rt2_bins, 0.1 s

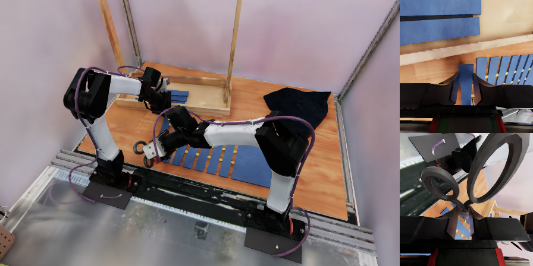R 100 171 131, -26 82 -51, 44 58 69, 26. L 353 223 44, 50 -26 -83, 0 -95 30, 35. Camera -325 -133 810, 61 18 -77, 28 -96 0

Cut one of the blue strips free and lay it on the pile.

0 131 128 128 128 128 128 255 128 128 128 128 128 128 199
